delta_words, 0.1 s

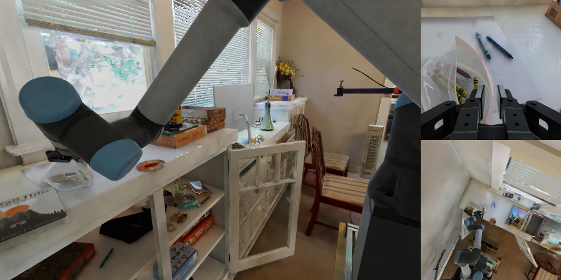R -357 188 526, -37 59 71, 81 -17 56, 15. Camera 270, -1 28 96, 100 4 0

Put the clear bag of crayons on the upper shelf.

R right 1 down 2 away 1 tipaway 0 close 15
